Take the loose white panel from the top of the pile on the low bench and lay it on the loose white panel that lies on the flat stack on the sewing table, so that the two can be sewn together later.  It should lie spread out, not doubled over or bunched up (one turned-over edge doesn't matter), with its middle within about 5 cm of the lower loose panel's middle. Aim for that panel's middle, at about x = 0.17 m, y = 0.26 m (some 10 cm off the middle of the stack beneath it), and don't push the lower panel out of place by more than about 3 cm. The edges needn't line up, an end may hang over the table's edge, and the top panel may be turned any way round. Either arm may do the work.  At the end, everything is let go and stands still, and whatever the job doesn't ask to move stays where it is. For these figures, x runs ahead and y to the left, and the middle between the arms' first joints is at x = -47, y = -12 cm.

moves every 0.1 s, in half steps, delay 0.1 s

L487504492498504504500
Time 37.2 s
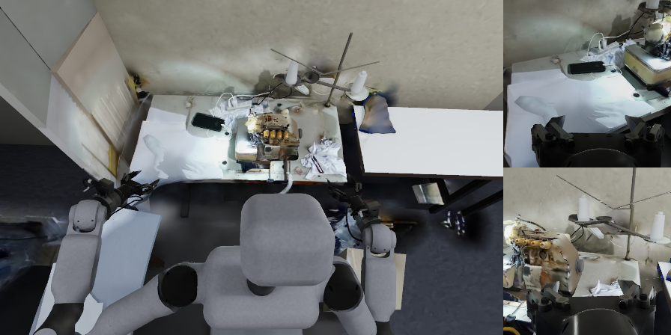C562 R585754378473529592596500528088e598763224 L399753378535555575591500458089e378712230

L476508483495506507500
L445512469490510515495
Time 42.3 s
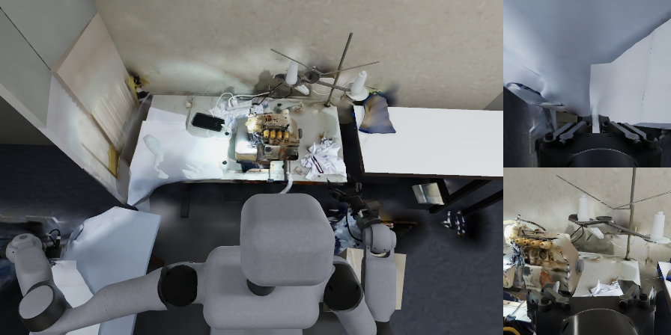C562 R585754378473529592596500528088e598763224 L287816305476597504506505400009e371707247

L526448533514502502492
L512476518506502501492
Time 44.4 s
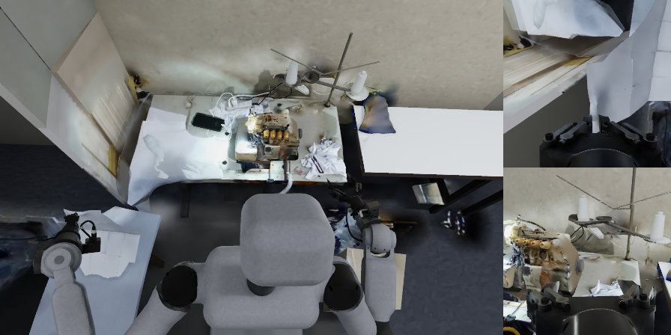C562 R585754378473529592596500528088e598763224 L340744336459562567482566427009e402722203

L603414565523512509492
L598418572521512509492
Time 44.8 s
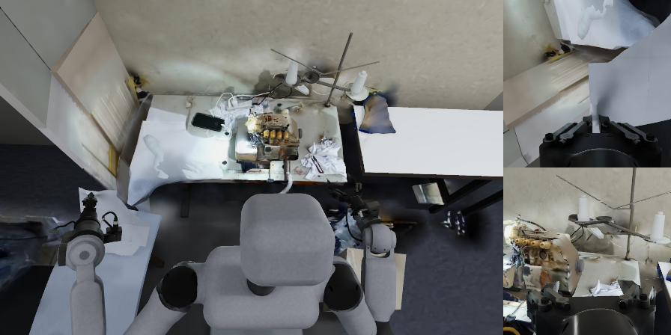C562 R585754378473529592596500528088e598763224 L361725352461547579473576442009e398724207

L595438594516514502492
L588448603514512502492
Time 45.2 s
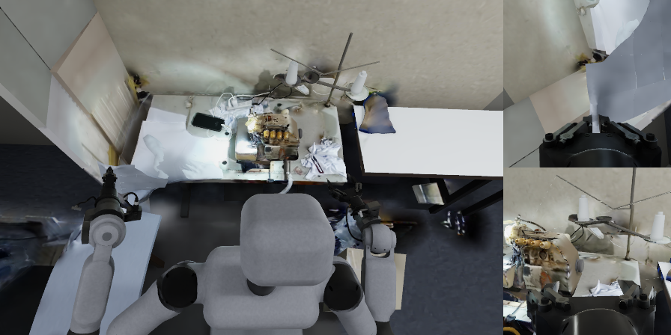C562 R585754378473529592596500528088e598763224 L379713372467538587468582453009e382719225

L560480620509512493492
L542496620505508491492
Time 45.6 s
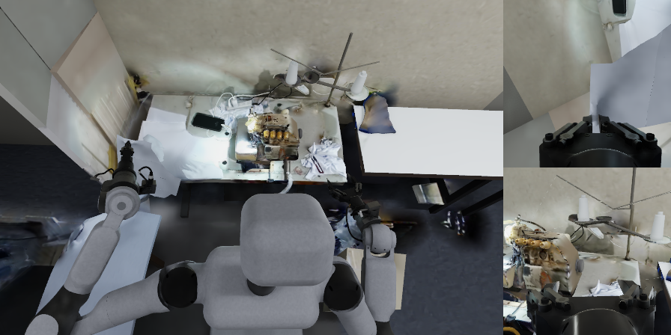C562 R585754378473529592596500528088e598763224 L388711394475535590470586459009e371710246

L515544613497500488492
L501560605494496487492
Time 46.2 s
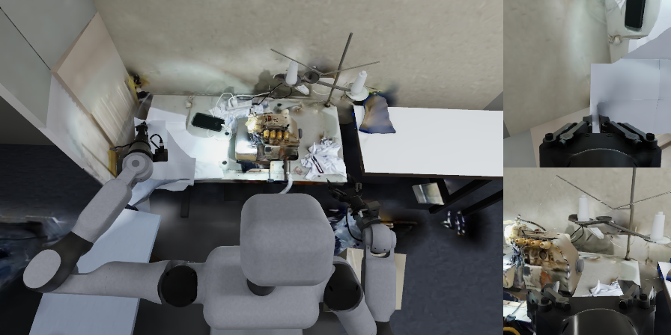C562 R585754378473529592596500528088e598763224 L391729428478542588486588454009e368698280

L482586580491488491492
L483586576491490493492
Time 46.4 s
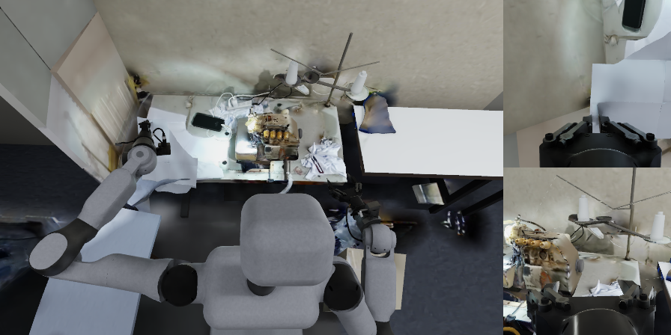C562 R585754378473529592596500528088e598763224 L390735434477545586490587452009e369697286

L481586574493490495492
L479588572495488495492
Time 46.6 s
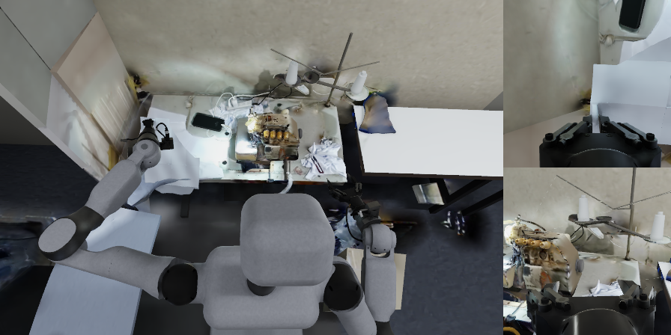C562 R585754378473529592596500528088e598763224 L389745444475548584494586449009e372697298

L479590572495488495492
L477588570495486495492
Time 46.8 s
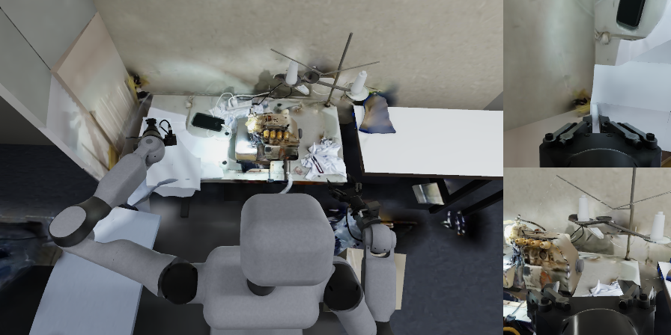C562 R585754378473529592596500528088e598763224 L388752449473550582497585448009e374698304

L477584570497486496492
L478582568497486496492
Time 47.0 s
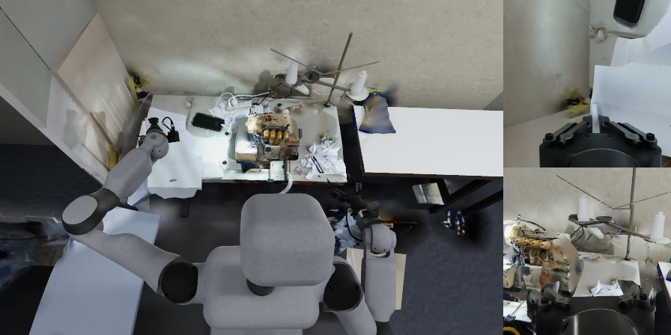C562 R585754378473529592596500528088e598763224 L386763458469552580502584446009e380702314

L476582564497486494492
L476576562499488494492
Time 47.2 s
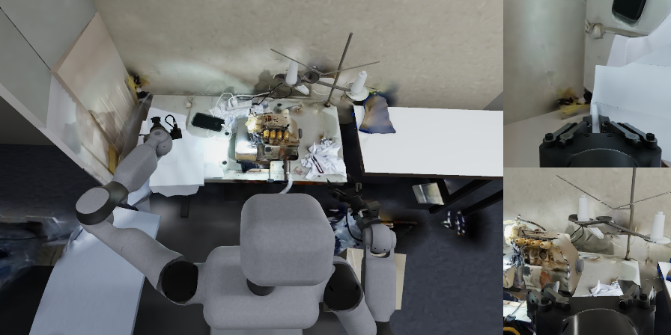C562 R585754378473529592596500528088e598763224 L384769463468553578505584445009e383705320

L475574557500488496492e558526568
L475570553500488498492e563522564
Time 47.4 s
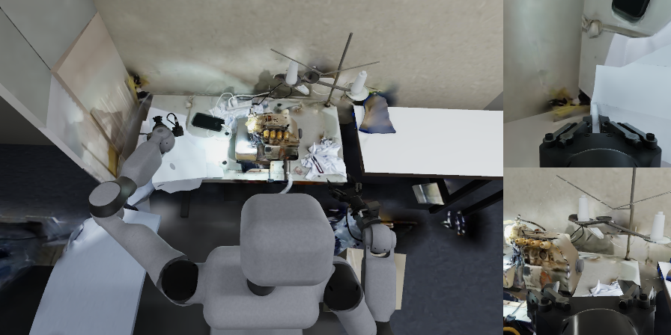C562 R585754378473529592596500528088e598763224 L382779470466554577511583446009e390709328

L474566551498490502492
L472560545500490500492
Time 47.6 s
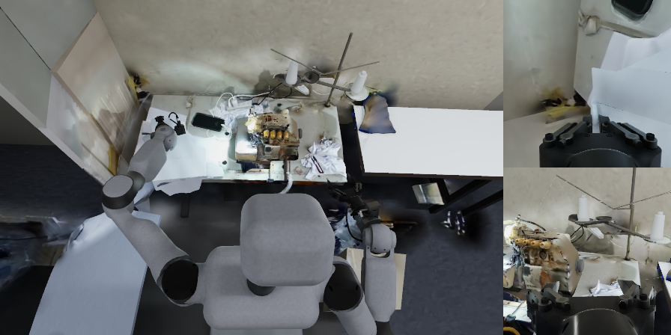C562 R585754378473529592596500528088e598763224 L381786476464555575512583446009e397712334

L473558539500492500492
L478550536500492500492
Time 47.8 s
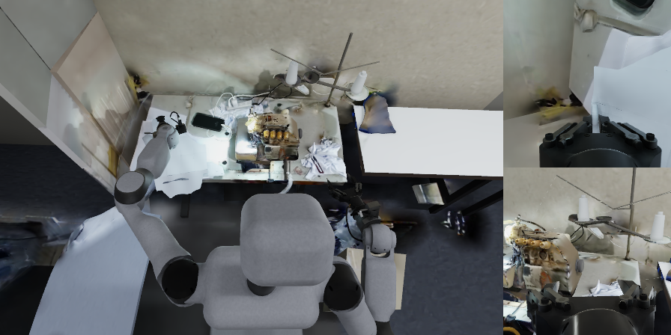C562 R585754378473529592596500528088e598763224 L380790479462555575514583446009e402715338

L478544532500492500492e574530541
L483536526e572528535
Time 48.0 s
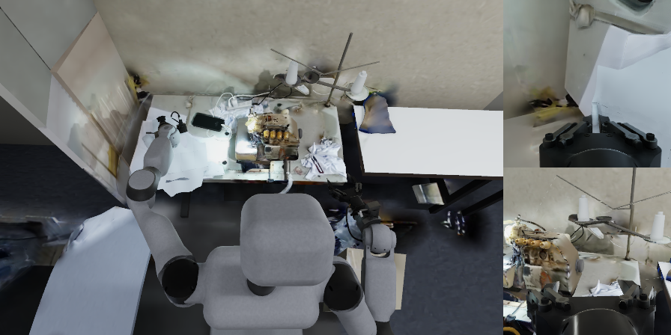C562 R585754378473529592596500528088e598763224 L379797483461556574517583446009e410720343

L477524521502496504492
L483514510
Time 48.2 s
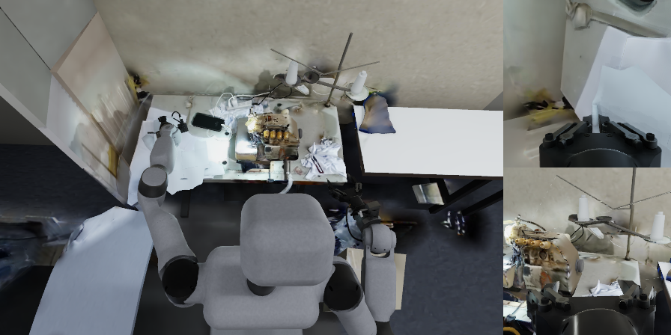C562 R585754378473529592596500528088e598763224 L377799486460555574516583447009e417723346

L490506501
L494498499
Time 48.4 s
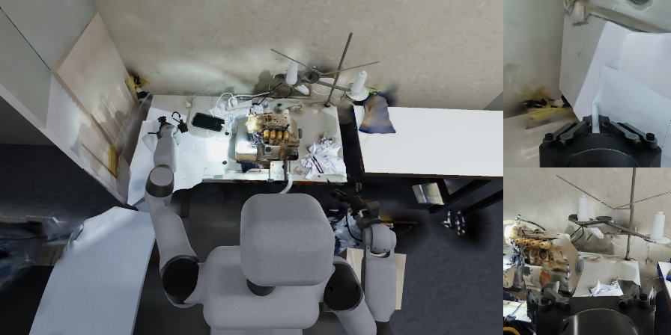C562 R585754378473529592596500528088e598763224 L376800486459554573516583447009e419725347

hold
hold
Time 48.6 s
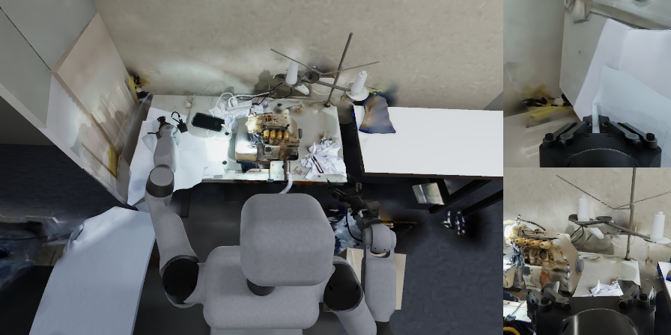C562 R585754378473529592596500528088e598763224 L376800486459554573516583447009e419725347

L500496502500500500514
L500496502500500500514
L502478496500500500512
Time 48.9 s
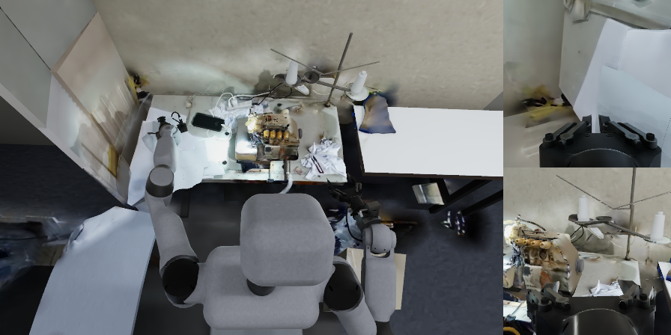C562 R585754378473529592596500528088e598763224 L376800486459555573516583447014e419724347

L505464493
L505432478
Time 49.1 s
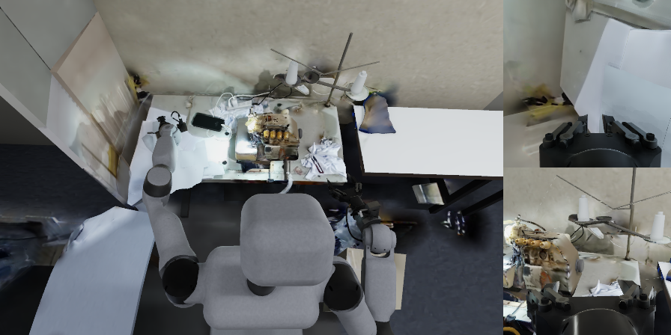C562 R585754378473529592596500528088e598763224 L375797485459555573517583447022e414721345

L508414465
L507408444496508500500e408394448
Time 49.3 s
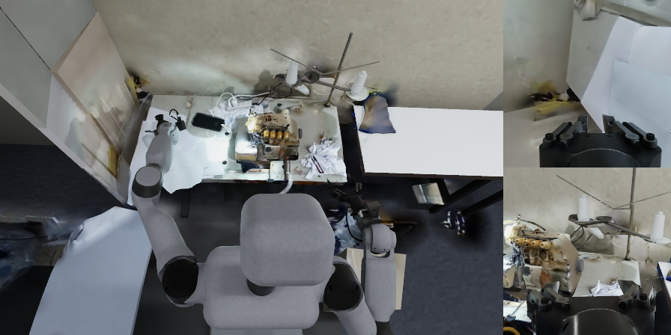C562 R585754378473529592596500528088e598763224 L375791482458555572517583447022e408715343

L509416429490512499500e413392437
L494428415488512501500
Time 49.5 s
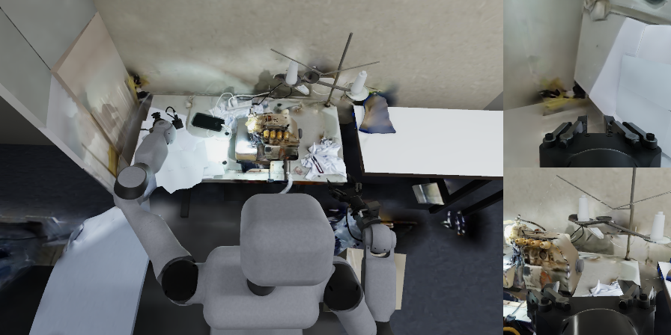C562 R585754378473529592596500528088e598763224 L375780474461557572515581444022e397703335

L494438415490510499500
L498460435494508499500
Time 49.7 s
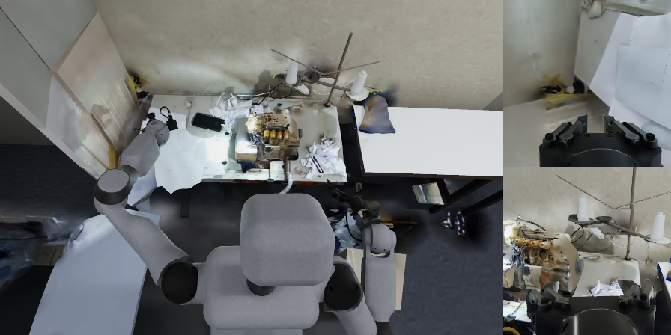C562 R585754378473529592596500528088e598763224 L373773465463560571514579440022e390696328

L501472458496506500500
L503490478
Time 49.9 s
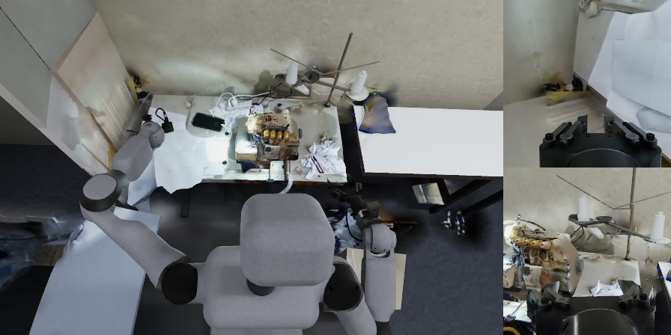C562 R585754378473529592596500528088e598763224 L373770461465561571513578439022e386693323

L501496494
L500504498
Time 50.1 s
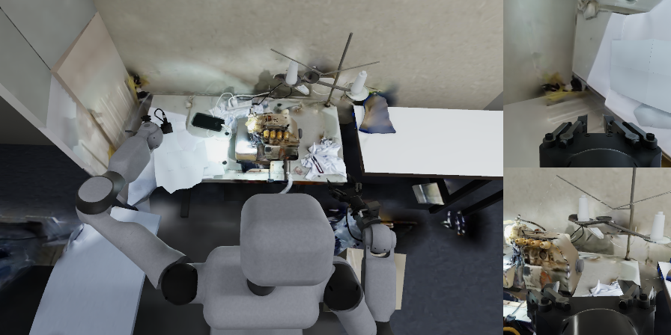C562 R585754378473529592596500528088e598763224 L373769460465561571513578439022e385692322

L500504498
hold
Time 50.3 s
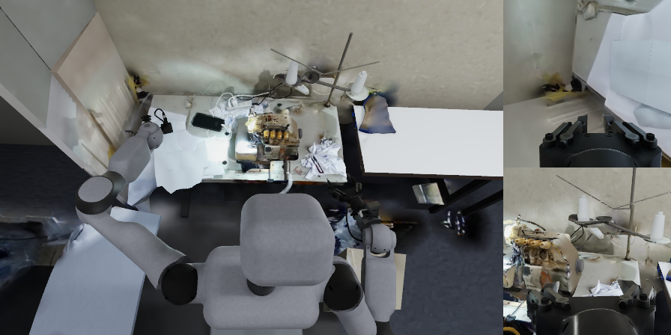C562 R585754378473529592596500528088e598763224 L374770460465561571513578439022e385692322

hold
hold
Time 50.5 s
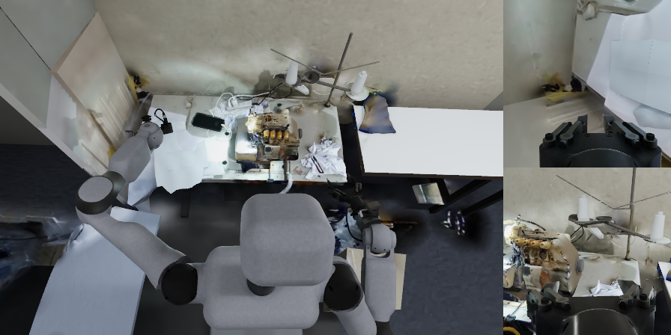C562 R585754378473529592596500528088e598763224 L374770460465561571513578439022e385692322

hold
hold
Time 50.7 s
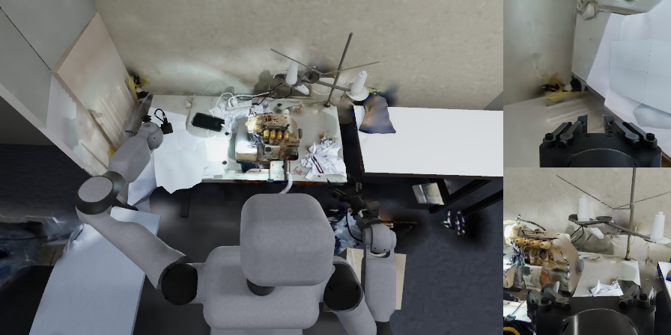C562 R585754378473529592596500528088e598763224 L373770460465561571512578439022e385692322

hold
hold
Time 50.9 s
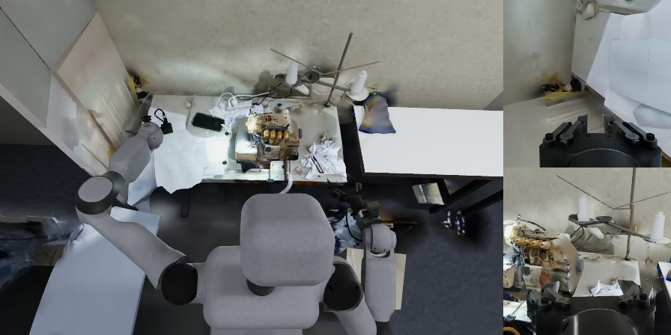C562 R585754378473529592596500528088e598763224 L373770460465561571512578439022e385692322

hold
hold
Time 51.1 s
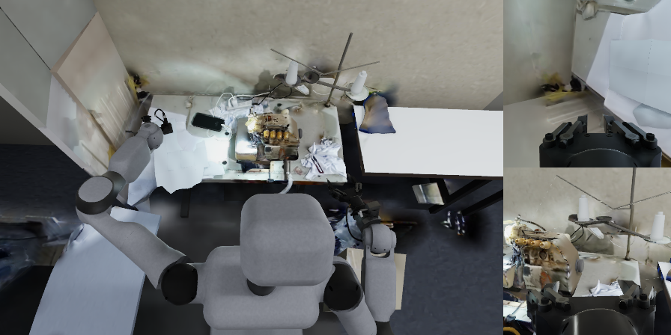C562 R585754378473529592596500528088e598763224 L373770460465561571512578439022e385692322

hold
hold
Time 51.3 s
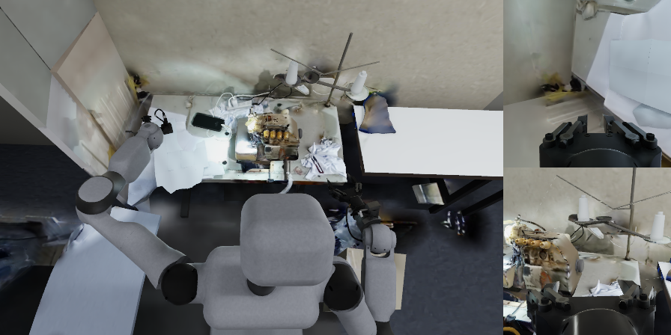C562 R585754378473529592596500528088e598763224 L373770460465561571512578439022e385692322

done
